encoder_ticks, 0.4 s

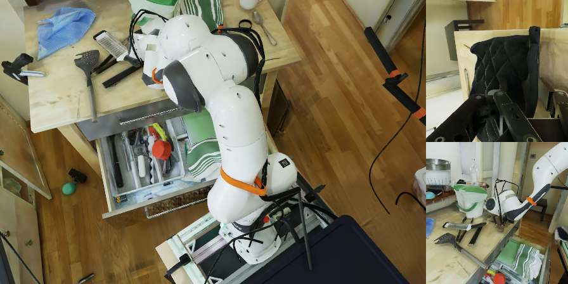R joints -2 26 -1 -112 -57 103 50, 521 -233 32, -28 -81 -52, 20 48 -85, 40. Camera -179 247 1040, 37 -25 -89, -55 -83 0
2025,2338,2033,773,1395,3225,2614,40

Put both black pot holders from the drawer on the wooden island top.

2054,2313,2070,797,1446,3178,2597,44
